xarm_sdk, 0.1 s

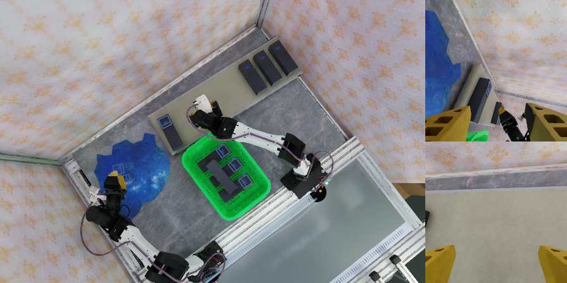R 500 -133 145, 68 -12 -73, -18 -98 -1, 77. L 506 309 201, 71 -64 -29, 24 -17 96, 51. Camera 241 35 1424, 10 -9 -99, -66 -75 0
right.set_servo_cartesian([499.7, -133.3, 144.7, -179.5, -43.5, -10.7])
right.set_gripper_position(704)
left.set_servo_cartesian([506.3, 309.5, 201.0, 106.9, 1.8, 48.4])
left.set_gripper_position(467)

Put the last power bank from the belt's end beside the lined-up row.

right.set_servo_cartesian([498.8, -98.1, 132.7, -181.5, -44.0, -11.7])
right.set_gripper_position(707)
left.set_servo_cartesian([519.1, 288.8, 200.3, 103.4, 2.9, 43.7])
left.set_gripper_position(475)
